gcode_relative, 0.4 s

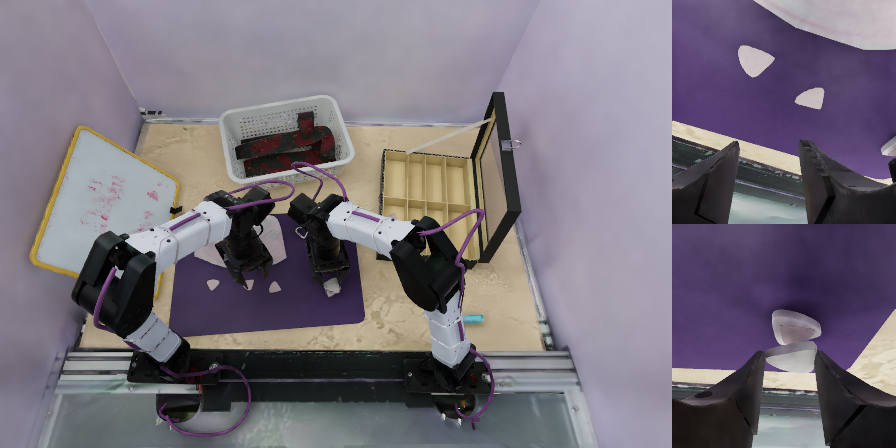R 216 -32 46, -2 -2 -100, 22 -97 2, 38. L 201 147 77, -1 1 -100, 57 -82 -2, 44. Camera -158 -18 990, 49 -2 -87, 3 -100 4

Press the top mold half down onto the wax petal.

T1 G91 G1 X-0.7 Y1.9 Z-12.3 A0.1 B-0.2 C1.8 S25.5
T2 G91 G1 X0.0 Y0.0 Z0.0 A0.0 B0.0 C0.0 S44.2
